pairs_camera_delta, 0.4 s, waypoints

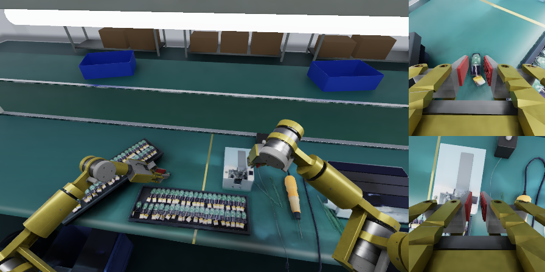R 206 118 795, 0 38 93, 100 -2 1, 15. L -189 178 917, 52 24 82, 58 61 -54, 28. Base. Camera 781, -1 -73 -68

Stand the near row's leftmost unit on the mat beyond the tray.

R: position x=+0 y=+0 z=+0 rotation rx=+0.0 ry=+0.1 rz=+0.0 grip=+2 | L: position x=+2 y=-3 z=-7 rotation rx=-0.4 ry=+0.2 rz=-0.1 grip=+2 | base forward=+0 left=+0 turn_left=+0.0
